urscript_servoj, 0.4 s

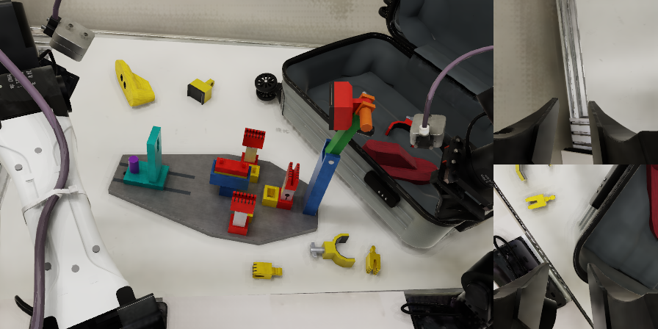R joints 32 46 57 -75 -8 -31, 121 -221 182, 29 35 -89, 89 -44 12, 40. L joints 23 47 56 -48 5 40, 219 410 239, 75 23 -62, -11 -88 -46, 29. Camera -252 190 710, 63 -15 -76, -8 -99 13
servoj([0.5538, 0.8094, 0.9879, -1.3009, -0.1483, -0.5385]) # right
rq_move(137) # right
servoj([0.4048, 0.8128, 0.9799, -0.8465, 0.0832, 0.6921]) # left
rq_move(169) # left

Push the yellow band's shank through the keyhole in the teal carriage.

servoj([0.7187, 0.8451, 0.7028, -0.9791, -0.4067, -0.7281]) # right
rq_move(135) # right
rq_move(167) # left
